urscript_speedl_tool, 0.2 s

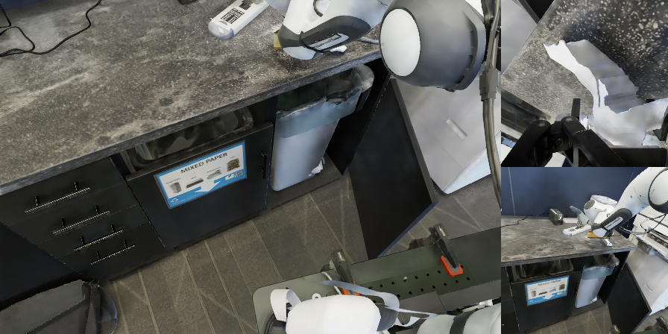R 209 640 836, 53 72 45, -83 35 43, 66. Camera 685, 0 85 52, 100 0 0

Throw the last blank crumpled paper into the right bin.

speedl(in_tool([-0.001, 0.002, 0.001, 0.01, 0.01, -0.01]), a=5)
rq_move(182)
